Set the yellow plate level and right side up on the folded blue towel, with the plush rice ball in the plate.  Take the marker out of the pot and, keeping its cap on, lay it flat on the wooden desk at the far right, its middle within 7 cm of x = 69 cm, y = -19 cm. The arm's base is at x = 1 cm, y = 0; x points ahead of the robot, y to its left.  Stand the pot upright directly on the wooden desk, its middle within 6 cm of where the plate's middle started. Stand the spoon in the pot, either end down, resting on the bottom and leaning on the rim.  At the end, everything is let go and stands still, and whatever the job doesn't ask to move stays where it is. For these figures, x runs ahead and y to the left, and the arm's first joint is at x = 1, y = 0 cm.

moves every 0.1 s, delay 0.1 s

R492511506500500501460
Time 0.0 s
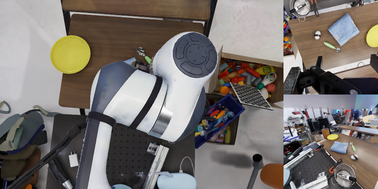C579 R508679296488598515404484521086e479608172

R484523512500500502460
R481528516500500502460
R477533520500501503460
R475535522500501503467
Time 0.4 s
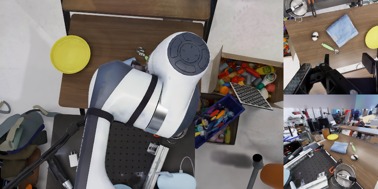C579 R503686299486598514404483520053e480608175

R474535523500501504477
R473536523500502504487
R473536524500502504500
R474535524500502503500
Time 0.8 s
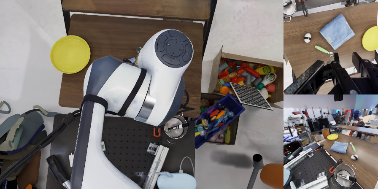C579 R496697304482598513404480520030e481606182

R474536524500502503500
R474536524501502503500
R474536523501502503500
R474536523500502504500
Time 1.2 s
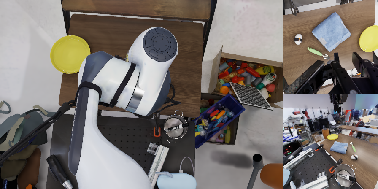C579 R488708310479597513405477520030e482605191

R474536523500501504500
R475536524500501503500
R475537525500500503500
R475537525501500503500
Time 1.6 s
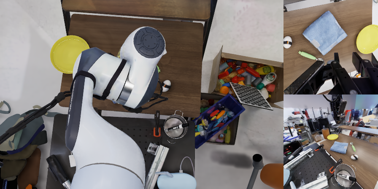C579 R480718315476596512406474522030e481604201

R475536526501500503500
R476535528501499503500
R476535529501499503500
R476535529501499503500
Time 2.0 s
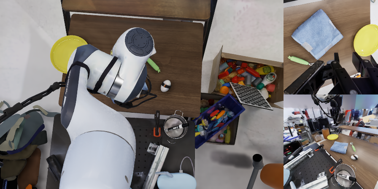C579 R472729320473596511407471523030e480605212

R476536529501499503500
R475537530501499503500
R476537530501499503500
R476537530501499503500
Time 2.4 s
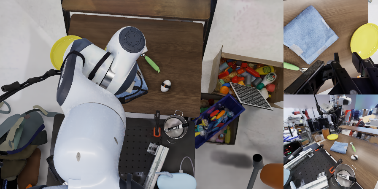C579 R466738325470595511408469523030e477608223

R476538530501499503500
R476537530501499503500
R475538530501499503500
R475538531501499503500
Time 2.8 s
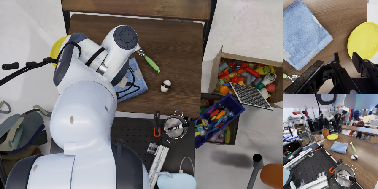C579 R457751331467594509409466523030e474614237

R475538530502499503500
R476536530502500503500
R478533528502500503500
R482529526502500503500
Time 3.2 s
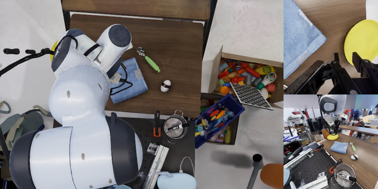C579 R450761337464593509410463523030e471620247

R485524523502500503500
R488519521
R493511517
R495508515
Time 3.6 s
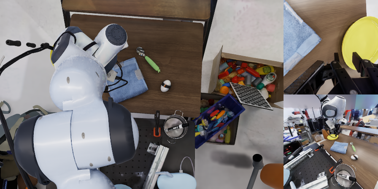C579 R445768340462592508411462524030e470625253

R495506513
R495506512
R495507512
R495508512502499502500
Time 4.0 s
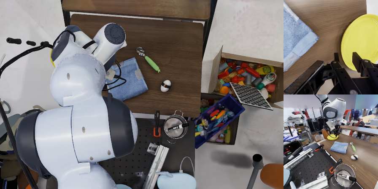C579 R444770342462592508411461524030e469628256

R495508512
R496507511
R497504509
R498501508
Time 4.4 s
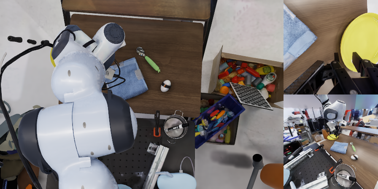C579 R443772343462592508411461523030e469629257

R498499507
R499498507
R499499506
R500499505
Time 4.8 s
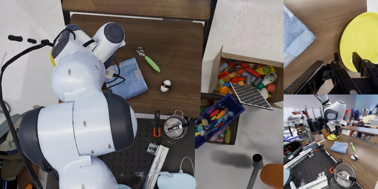C579 R442772344461592509411460523030e469630258

R500500504
R500501502
hold
hold
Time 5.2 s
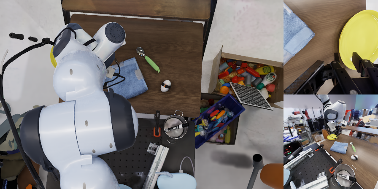C579 R442772345460591509411459522030e470630258

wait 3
R495513503
R489526506
R486532507
R485536508
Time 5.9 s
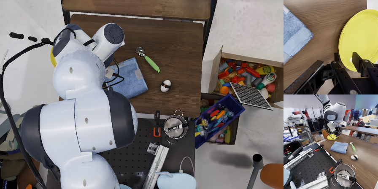C579 R440776345460591510411459522030e469633261

R486536508
R489529508
R491523507
R493516506
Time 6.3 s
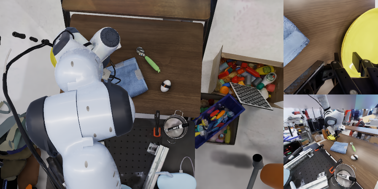C579 R437786346461591509411459522030e468640265

R495511505
R496507504
R497505503
R498503502
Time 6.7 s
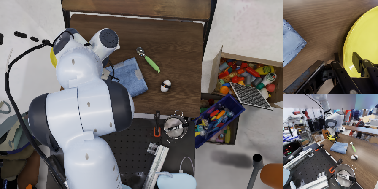C579 R435789347460591509411459522030e467643267

R498502501
hold
hold
R499500500500500500470
